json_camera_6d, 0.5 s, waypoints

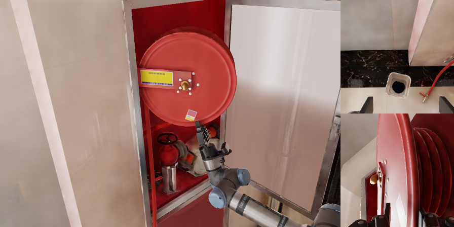R 127 40 1282, -33 -94 -12, 26 -21 94, 37. L -273 675 988, -25 65 72, 78 -30 54, 87. Camera 2069, -4 -90 -44
{"right": {"position": [0.127, 0.040, 1.282], "rotation": [0.908, -0.281, -0.310, 0.257, -0.212, 0.943], "gripper": 0.037}, "left": {"position": [-0.273, 0.675, 0.988], "rotation": [-0.573, -0.694, 0.435, 0.782, -0.304, 0.544], "gripper": 0.087}}

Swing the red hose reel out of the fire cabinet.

{"right": {"position": [0.077, 0.099, 1.171], "rotation": [0.744, -0.163, -0.648, 0.583, -0.317, 0.748], "gripper": 0.036}, "left": {"position": [-0.273, 0.675, 0.988], "rotation": [-0.573, -0.694, 0.435, 0.782, -0.304, 0.544], "gripper": 0.087}}
